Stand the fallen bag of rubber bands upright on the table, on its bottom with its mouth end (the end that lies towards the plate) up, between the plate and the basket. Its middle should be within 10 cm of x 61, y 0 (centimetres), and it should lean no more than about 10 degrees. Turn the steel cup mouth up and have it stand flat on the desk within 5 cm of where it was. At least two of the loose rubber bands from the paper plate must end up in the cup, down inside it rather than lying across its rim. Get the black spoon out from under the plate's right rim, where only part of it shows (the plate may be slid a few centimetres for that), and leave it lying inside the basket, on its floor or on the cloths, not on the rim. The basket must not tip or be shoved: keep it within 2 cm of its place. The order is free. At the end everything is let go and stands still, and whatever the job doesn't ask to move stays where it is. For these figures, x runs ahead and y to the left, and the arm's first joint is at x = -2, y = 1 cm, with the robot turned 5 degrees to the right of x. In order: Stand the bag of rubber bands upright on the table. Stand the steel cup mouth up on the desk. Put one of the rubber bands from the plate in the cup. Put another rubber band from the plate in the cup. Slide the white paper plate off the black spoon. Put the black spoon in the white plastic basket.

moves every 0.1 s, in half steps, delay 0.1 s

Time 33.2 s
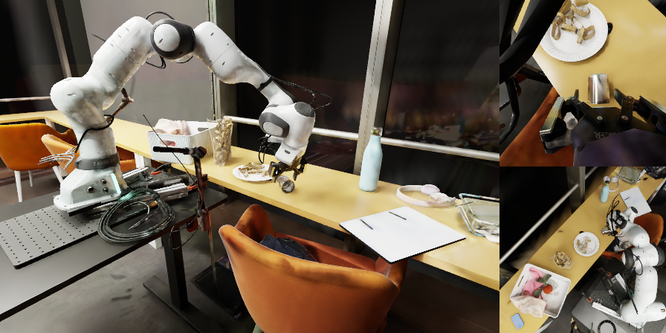C520 R534605498489586551597499522083e443480471

R512528518564500517500
R512528522546500513500
R511522526534498511500
R507516524522498510500
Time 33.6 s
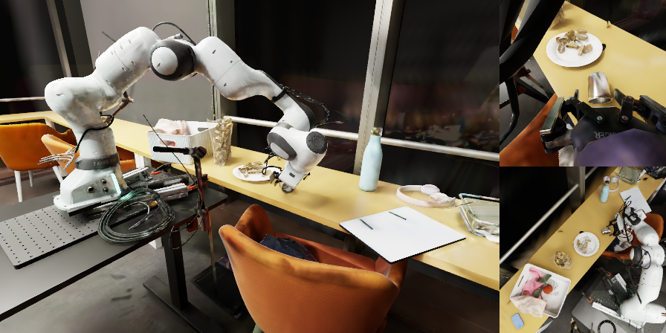C520 R534607497485566574598498522083e448491458

R504510520516498510500
R500508516512500510500
R498508512512500510500
R496508510510500510500
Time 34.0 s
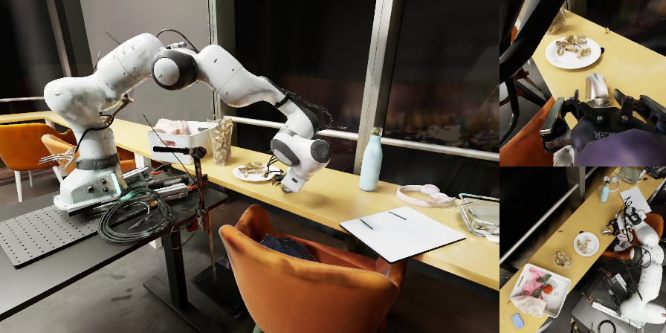C520 R536608499484561578597497523083e449497457

R494508508508500510500
R496510506506502508500
R498508506502502506500
R498504504
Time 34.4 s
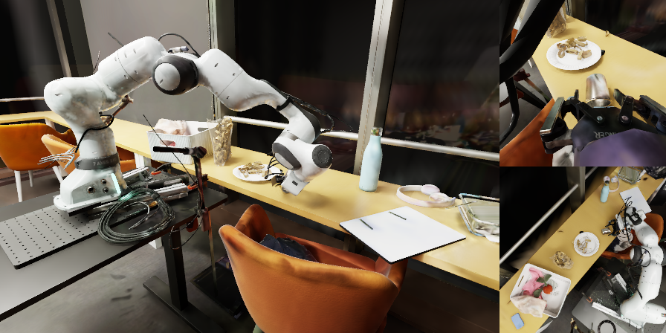C520 R535609500482558580597498523083e449500456

hold
R500496502
R500496500
hold
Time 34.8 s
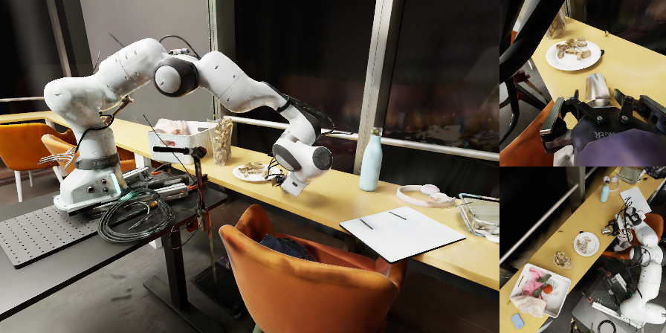C520 R535609500482557580598500522083e450501456

R496500500
R496500500
R496500500
R496500500
R496500500
R496500500500500500460
R496500498500500500460
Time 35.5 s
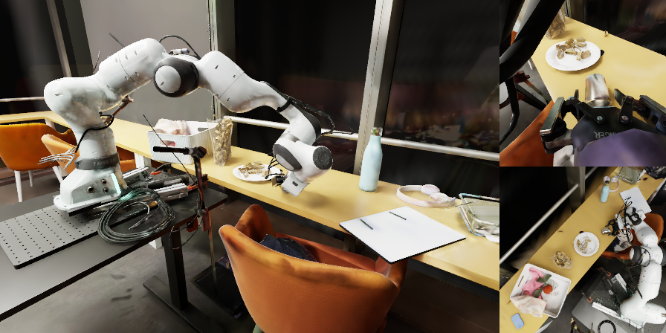C520 R535609500482557580598500522082e450501456

R496500498500500500460
R496500498500500500460
R496500498500500500460
R496500498500500500460
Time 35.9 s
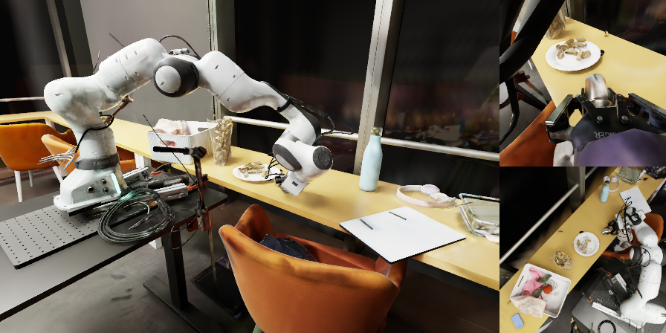C520 R535609500482557580598500522057e450501456

R496500498500500500460
R496500498500500500460
hold
hold
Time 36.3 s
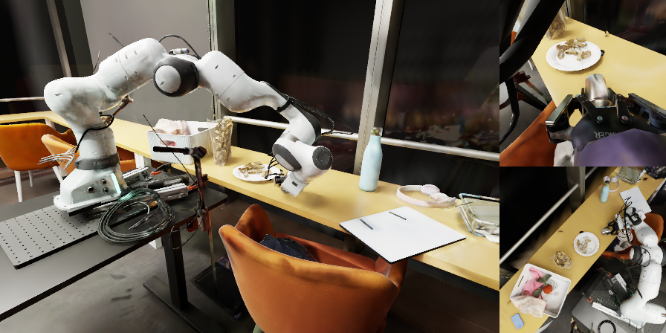C520 R535609500482557580598500522057e450501456

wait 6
R502492498
R502486498
R502468500
R502452502
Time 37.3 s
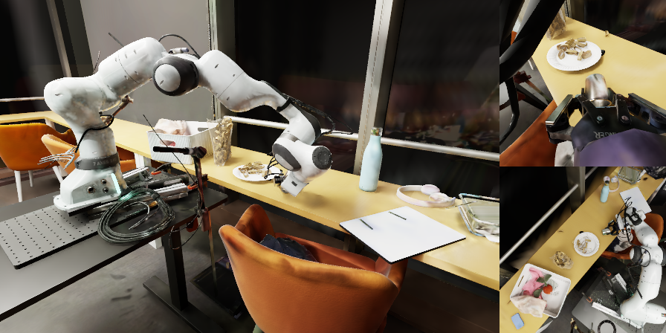C520 R535608500482557580598500522057e449500456

R496436500492500498490
R490424500484500500490
R468426497468500501490
R450434495456500501490
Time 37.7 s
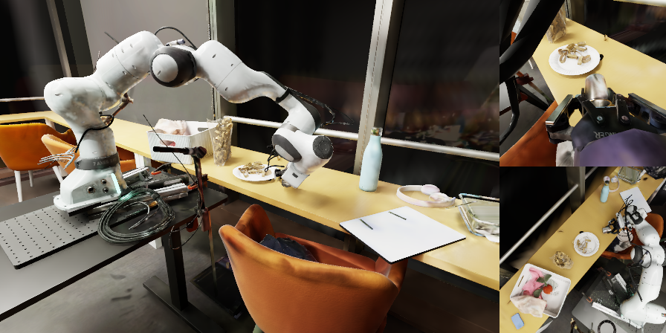C520 R535600499482559579597499522057e447492457

R412452494434500499490
R382466491416500498490
R362472487404500496490
R352472487400502492490
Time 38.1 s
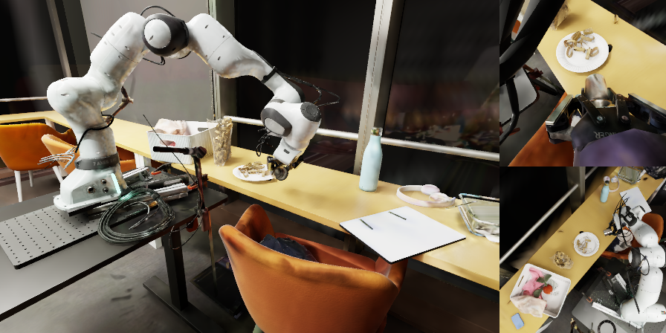C520 R526595497482581556597506523057e439473467

R354470487400502488490
R358470485402504486490
R362470483404504482490
R370470485406504480490
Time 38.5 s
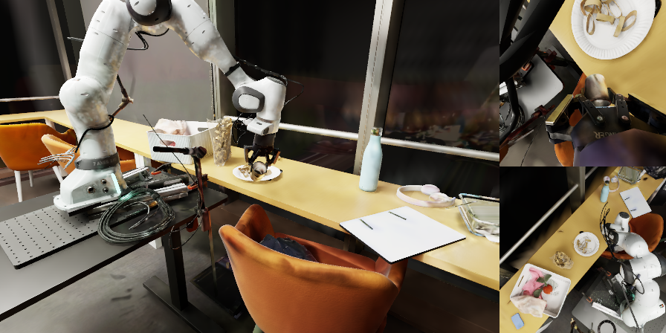C520 R504593494484599506597515518057e422455484

R368470487407504476490
R370468489409504472490
R366470483431506474490
R367468477451510477490
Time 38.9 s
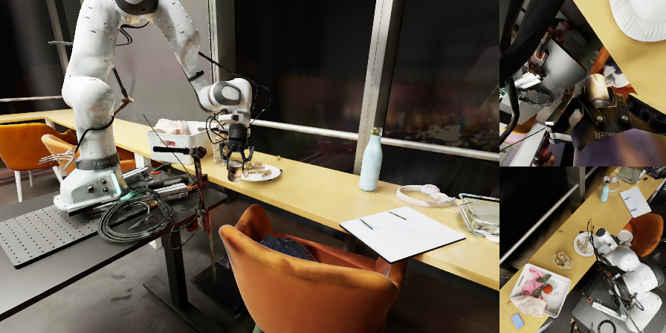C520 R485591491490592463598514511057e408448493

R379472461474512481490
R391472446490512482490
R409476436498510484490
R421482434502510486490
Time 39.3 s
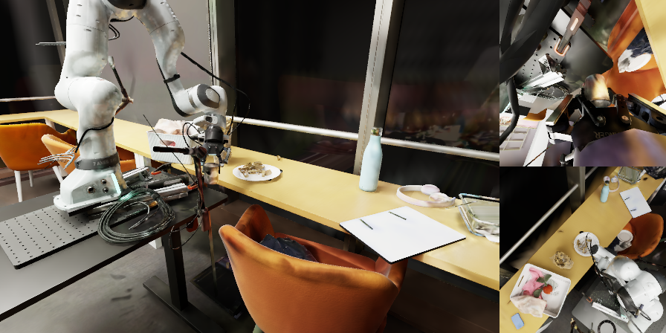C520 R460590483495582443600508502057e397442491

R437490439506508486490
R451500443506506486490
R469516455506504486490
R483530462506504486490
